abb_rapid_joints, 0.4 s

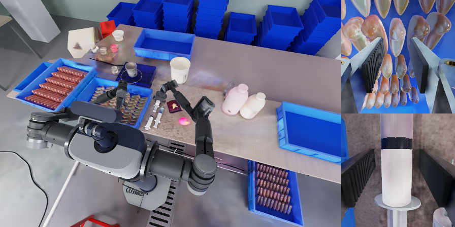R joints -23 95 21 -46 59 67 50, 606 24 17, 24 28 -93, -2 -95 -30, 48. L joints -126 -89 148 -108 -35 143 15, 395 287 95, -8 33 -94, -100 -5 7, 29. Camera -135 -289 1122, 50 13 -85, 26 -96 1
T_ROB_R: MoveAbsJ [-23.2,95.5,20.7,-46.0,58.7,67.5,50.0], vmax, fine, tool0;
T_ROB_R: g_MoveTo 48.0;
T_ROB_L: MoveAbsJ [-125.9,-89.0,147.5,-107.8,-35.3,142.7,15.1], vmax, fine, tool0;
T_ROB_L: g_MoveTo 29.3;

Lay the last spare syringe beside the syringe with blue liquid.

T_ROB_R: MoveAbsJ [-22.7,95.3,20.9,-46.6,59.0,68.2,50.4], vmax, fine, tool0;
T_ROB_R: g_MoveTo 51.5;
T_ROB_L: g_MoveTo 29.0;
